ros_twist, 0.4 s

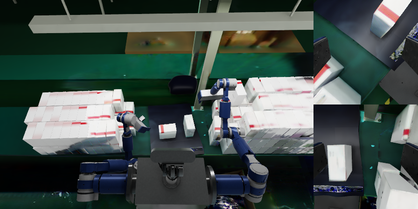R 599 -277 341, 28 3 -96, 10 -99 0, 85. L 450 156 269, 33 -36 -88, -73 -68 1, 85. Camera -190 38 1449, 57 2 -82, 1 -100 -2

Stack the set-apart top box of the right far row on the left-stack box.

right_twist: {linear: {x: 0.047, y: -0.179, z: 0.186}, angular: {x: 0.03, y: -0.28, z: -0.04}}
right_gripper: {position: 0.086}
left_twist: {linear: {x: -0.056, y: 0.160, z: 0.062}, angular: {x: 0.03, y: 0.01, z: 0.96}}
left_gripper: {position: 0.086}
